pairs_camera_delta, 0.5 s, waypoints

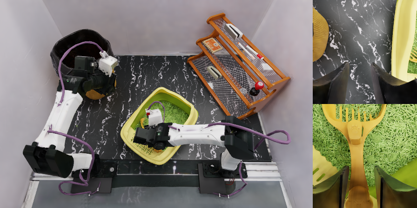R 3 162 904, -7 -8 99, 97 -22 5, 40. L -205 -77 859, 41 -17 90, 83 48 -29, 36. Camera 956, -1 -50 -86

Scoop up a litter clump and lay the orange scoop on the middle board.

R: position x=-9 y=+1 z=+2 rotation rx=-1.9 ry=-1.9 rz=+0.7 grip=-14 | L: position x=+0 y=+0 z=+0 grip=-1
